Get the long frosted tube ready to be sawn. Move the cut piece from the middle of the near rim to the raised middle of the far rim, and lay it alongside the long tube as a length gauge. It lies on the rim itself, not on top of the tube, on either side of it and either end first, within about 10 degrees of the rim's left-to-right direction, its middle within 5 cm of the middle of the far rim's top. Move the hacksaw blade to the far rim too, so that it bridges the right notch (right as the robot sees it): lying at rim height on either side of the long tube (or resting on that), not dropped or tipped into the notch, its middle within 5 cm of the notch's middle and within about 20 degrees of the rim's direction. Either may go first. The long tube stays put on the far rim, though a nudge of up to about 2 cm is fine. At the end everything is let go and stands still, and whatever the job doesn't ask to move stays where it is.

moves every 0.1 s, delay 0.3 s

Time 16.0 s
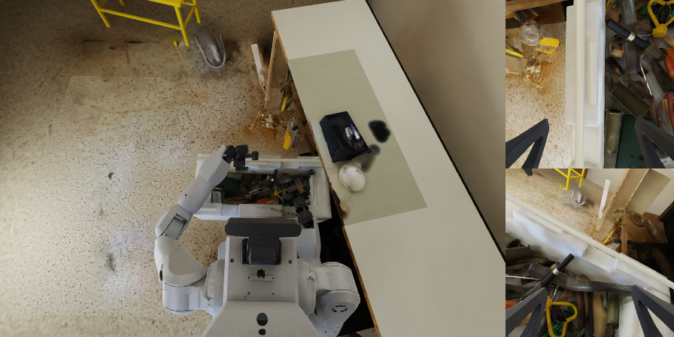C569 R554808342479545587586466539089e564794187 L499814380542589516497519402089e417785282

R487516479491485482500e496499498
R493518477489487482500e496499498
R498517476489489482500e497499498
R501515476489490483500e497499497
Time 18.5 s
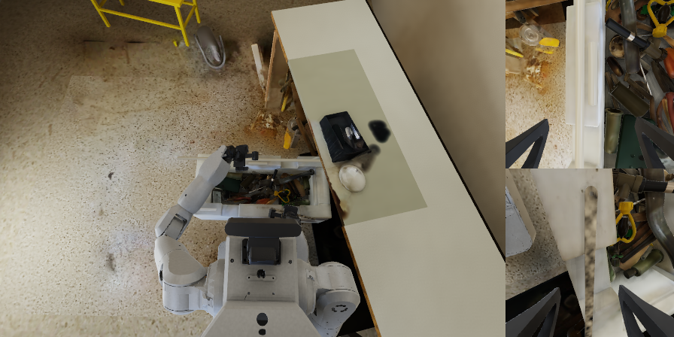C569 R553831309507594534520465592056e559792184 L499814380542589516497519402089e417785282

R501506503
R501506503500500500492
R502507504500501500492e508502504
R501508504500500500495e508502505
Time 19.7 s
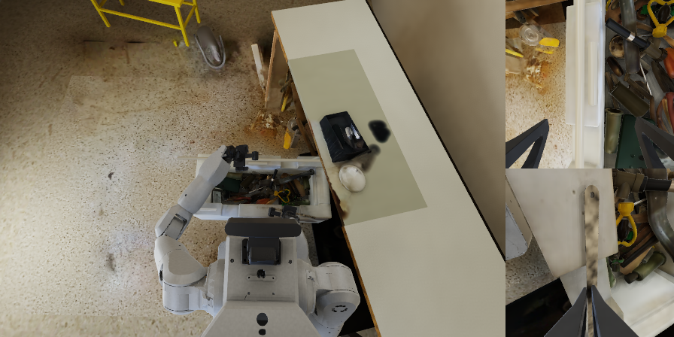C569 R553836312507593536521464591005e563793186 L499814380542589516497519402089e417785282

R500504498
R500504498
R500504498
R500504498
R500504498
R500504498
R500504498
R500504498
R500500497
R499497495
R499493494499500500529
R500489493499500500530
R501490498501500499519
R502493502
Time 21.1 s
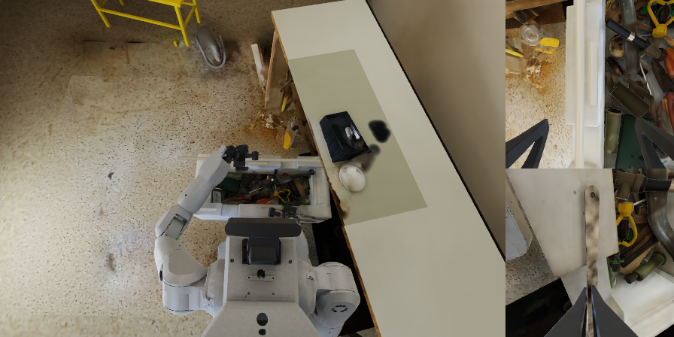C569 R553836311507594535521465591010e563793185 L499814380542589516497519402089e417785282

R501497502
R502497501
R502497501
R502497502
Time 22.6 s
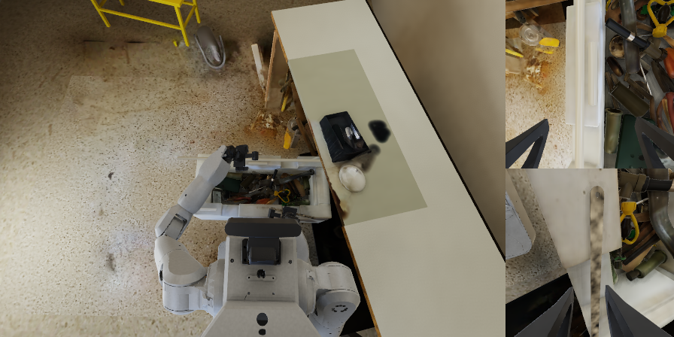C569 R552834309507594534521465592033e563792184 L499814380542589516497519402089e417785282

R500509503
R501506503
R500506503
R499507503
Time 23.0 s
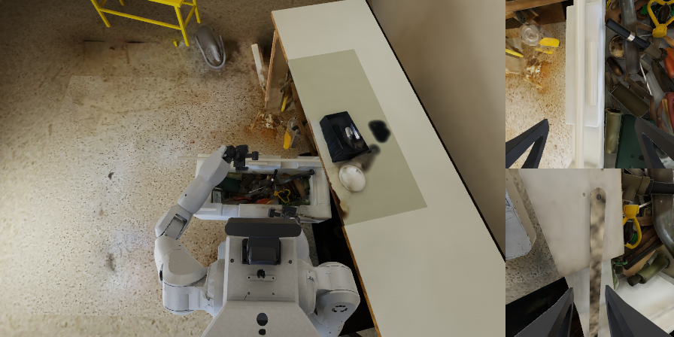C569 R552836311506594533519466592033e564793186 L499814380542589516497519402089e417785282

R499506502
R499503501500499500489
R499501501500500500489
R499501500500500500494
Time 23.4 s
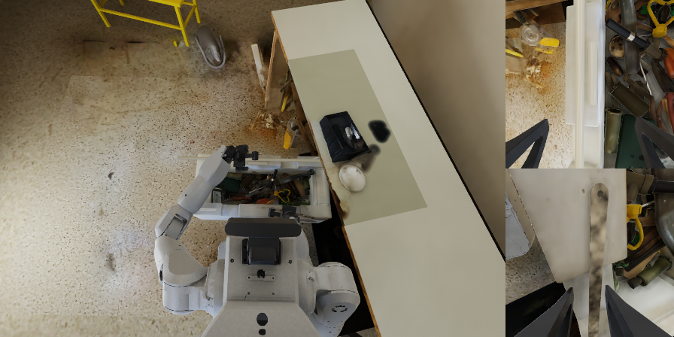C569 R553838311506594533519466592033e564794187 L499814380542589516497519402089e417785282

hold
hold
hold
R500501500500500500485
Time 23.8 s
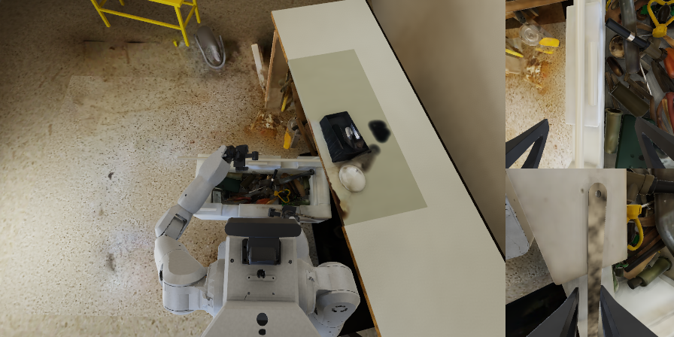C569 R553839312506594533519466592022e564794187 L499814380542589516497519402089e417785282

R500501500500500500485
R500500500500500500493
R500500500500500500495
R500500500500500500495
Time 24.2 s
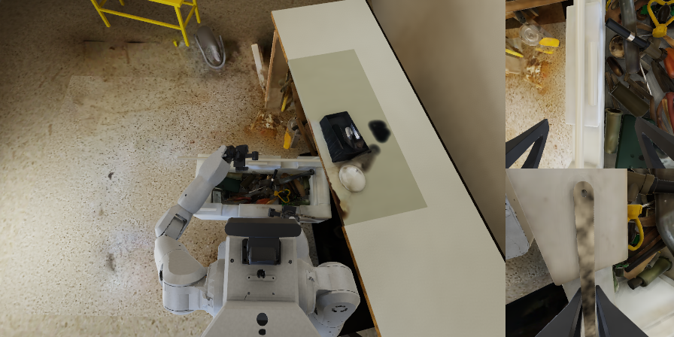C569 R553839312506594533518466592013e564794187 L499814380542589516497519402089e417785282

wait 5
R500491501
R500483501
R501471511
R501463522
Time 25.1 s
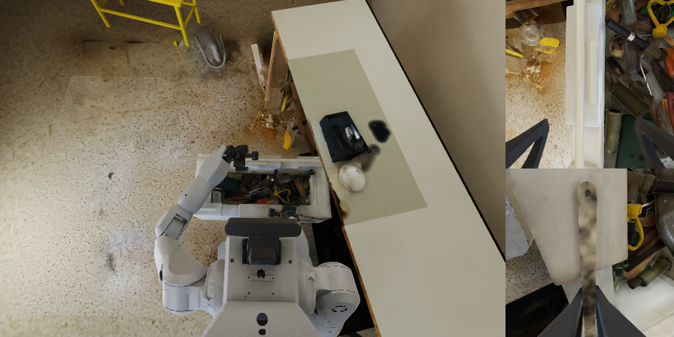C569 R553839312506594533518466592011e565794187 L499814380542589516497519402089e417785282

R501472535502498500490
R502484542503497500490
R502494532
R503498530500498500490
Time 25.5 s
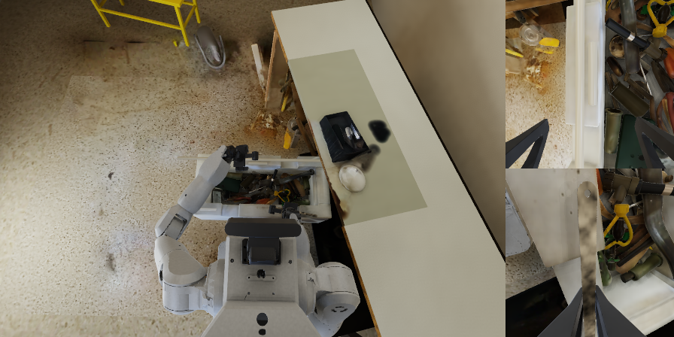C569 R553829316506595532518467593011e565796193 L499814380542589516497519402089e417785282

R501499533500497500490
R501500529
R502496533501498500490
R502497535501497500490
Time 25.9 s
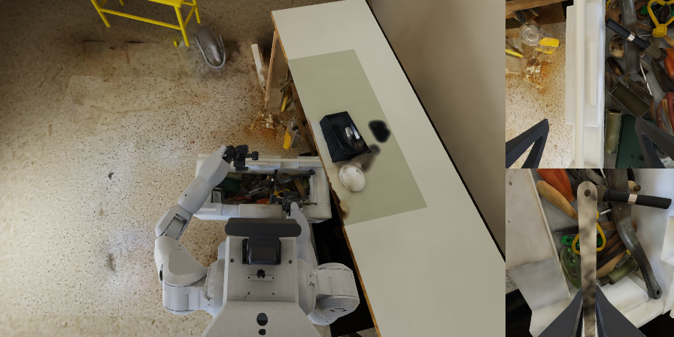C569 R554827329505594533515466593011e565800207 L499814380542589516497519402089e417785282

R502500530
R503497532501497500490
R502497535500497500490
R503499529500498500490
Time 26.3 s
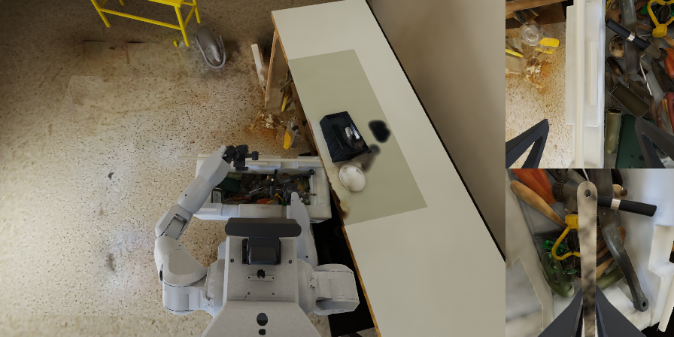C569 R554828341504594534512466593011e566803219 L499814380542589516497519402089e417785282

R503497533501498500490
R502497535501497500490
R502500529
R503498531501498500490
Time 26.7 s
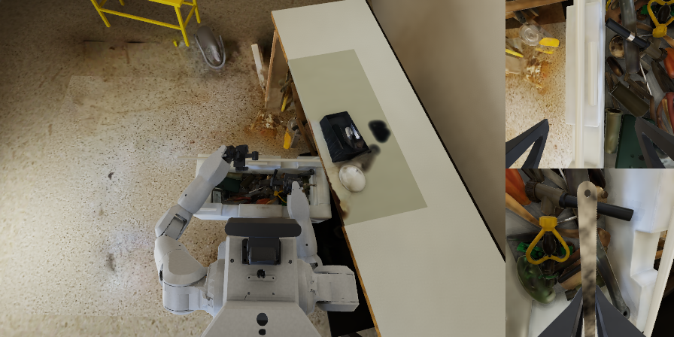C569 R555827353502594534509466594011e566804231 L499814380542589516497519402089e417785282

R503498535501497500490
R502499531
R502499527501499500490
R501502523
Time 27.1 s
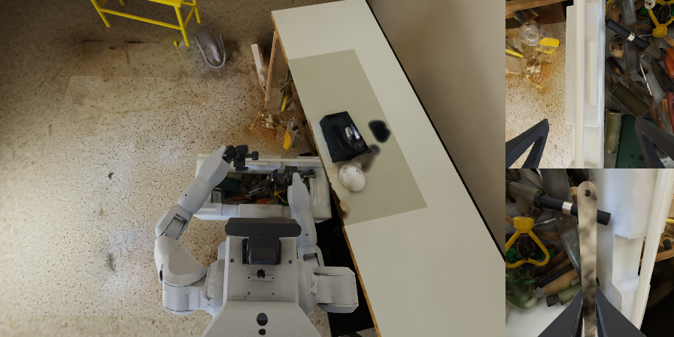C569 R556828364501595533506467594011e567803241 L499814380542589516497519402089e417785282

R501506520501499500490
R501505517
R500503513
R499502510
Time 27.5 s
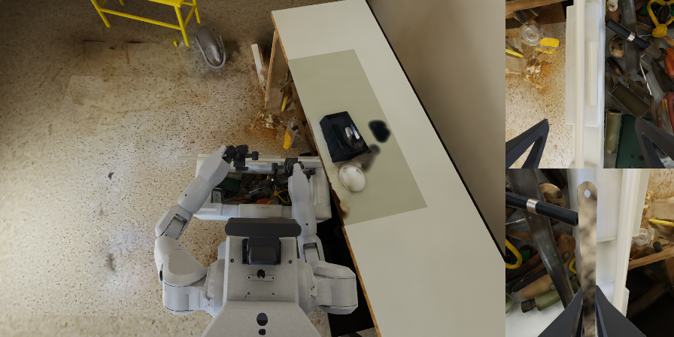C569 R557829375501594534504466594011e567802251 L499814380542589516497519402089e417785282

R498501509
R498501509
R498503508
R498503507
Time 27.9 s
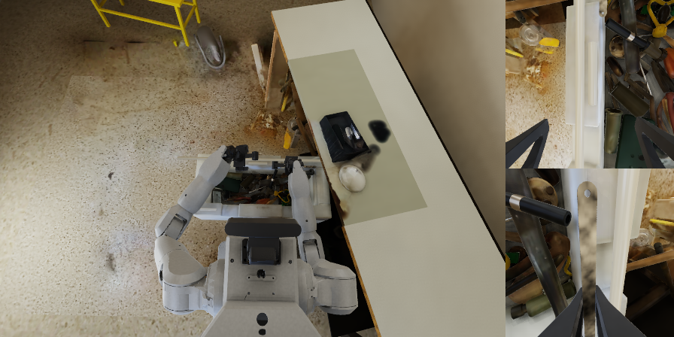C569 R558832378501594533504467594011e567801254 L499814380542589516497519402089e417785282

R498502507
R499500505
R498499502
R499498501
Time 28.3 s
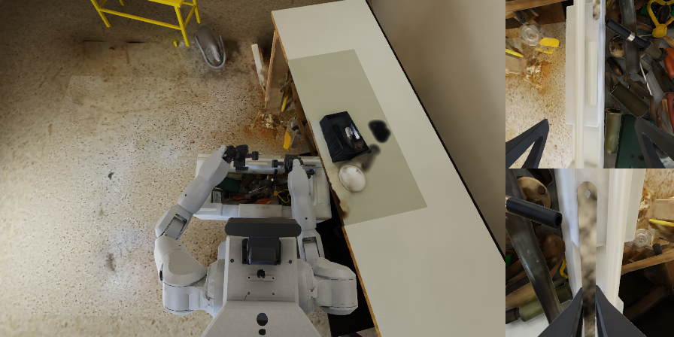C569 R558833381501594534504466594011e566801256 L499814380542589516497519402089e417785282

R499498501
R498499501
R499499501
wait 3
R498502500500499500490
R497505500
R497507500
R497508500
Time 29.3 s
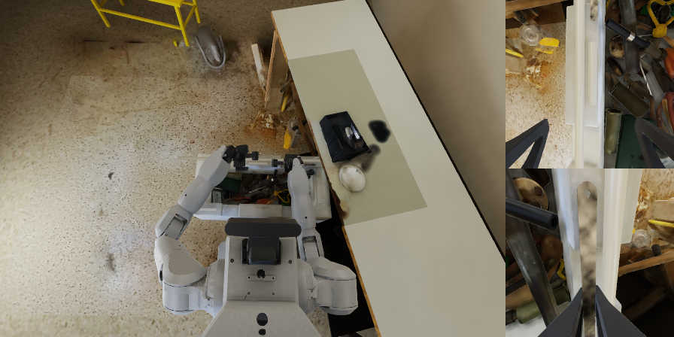C569 R558833382500594534503466594011e566801257 L499814380542589516497519402089e417785282

R498508500
R499509500
R500509500
R500509499
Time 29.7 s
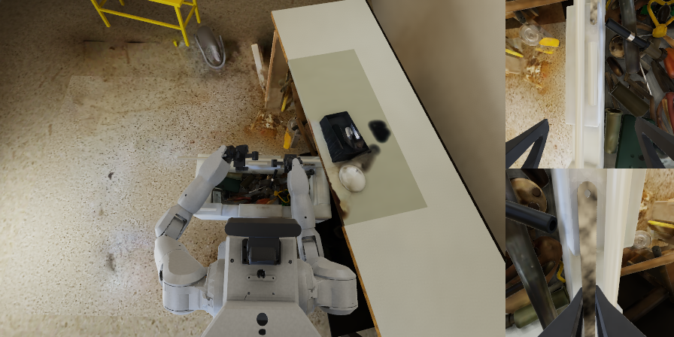C569 R557835382500594534503466594011e566801257 L499814380542589516497519402089e417785282

R499509499
R499506499
R499504499
R499502499
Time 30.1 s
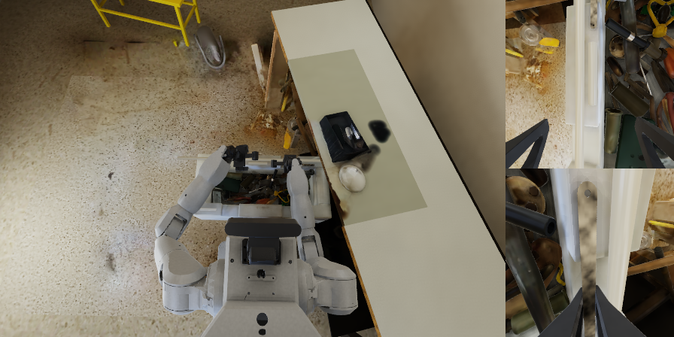C569 R557838383500594534503466594011e566801257 L499814380542589516497519402089e417785282

R499502499
R499502499
R499502498
R499502499
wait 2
R500501499500500499514
R500500499500500499506
R500497498500500500508
R502493498
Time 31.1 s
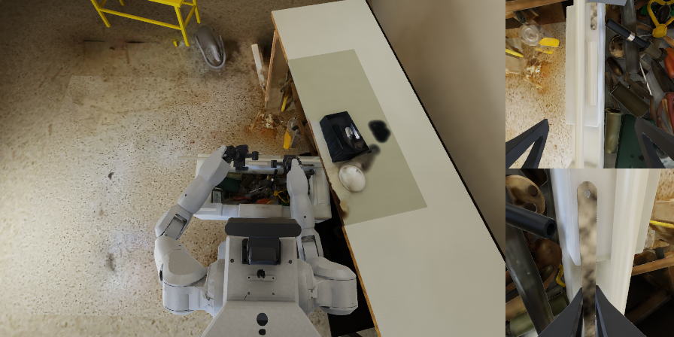C569 R557839383501594534503466594012e565801257 L499814380542589516497519402089e417785282

R502480494500500500531
R502468491500500499530
R502459489502500499540
R504457487502500499540
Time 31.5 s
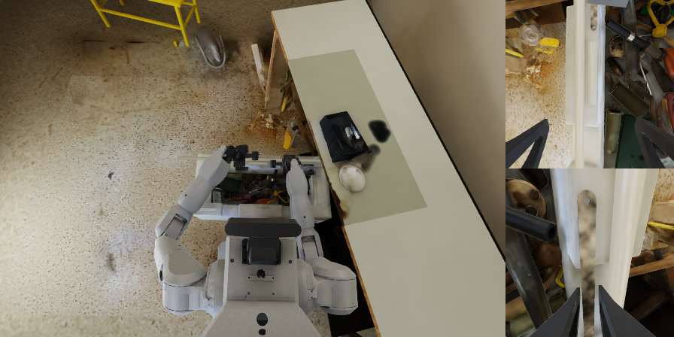C569 R556837382500594534502466594025e565801257 L499814380542589516497519402089e417785282

R505474491501501499532
R505491497501501499514
R504501499
R503501499
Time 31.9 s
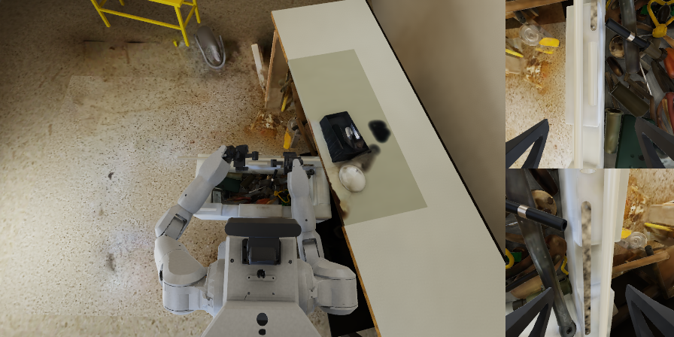C569 R555823378499594534502466594081e566801256 L499814380542589516497519402089e417785282

R503500500
R504500500
R503500500
hold
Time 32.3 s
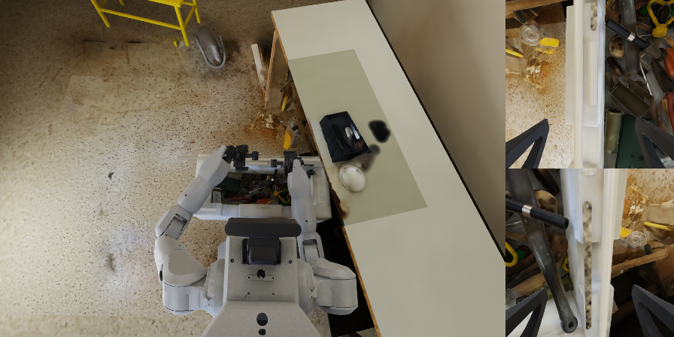C569 R555822377499594534502466594089e566801255 L499814380542589516497519402089e417785282

hold
hold
hold
hold
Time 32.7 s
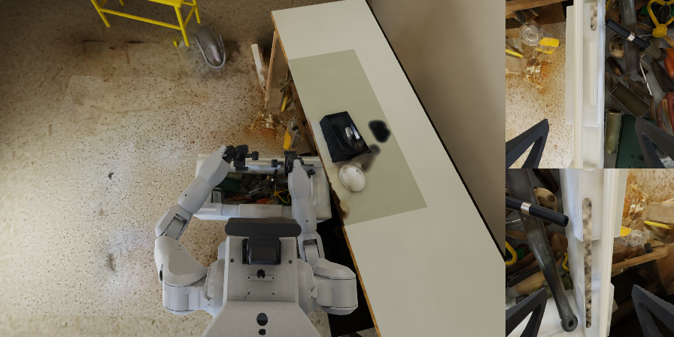C569 R556822377500594535502465594089e567801255 L499814380542589516497519402089e417785282

hold
hold
hold
hold
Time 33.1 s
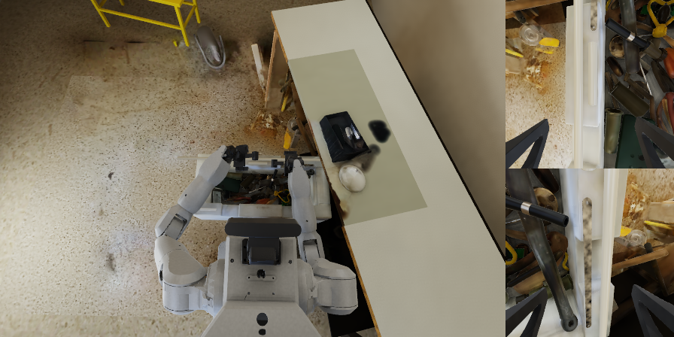C569 R556822377500594535502465594089e567801255 L499814380542589516497519402089e417785282

hold
hold
hold
hold
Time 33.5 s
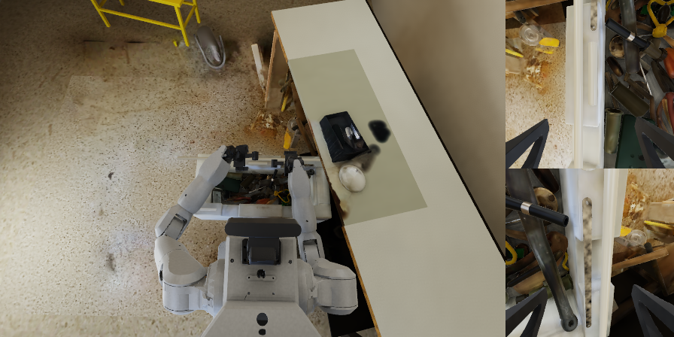C569 R556822377500594535502465594089e567801255 L499814380542589516497519402089e417785282

done
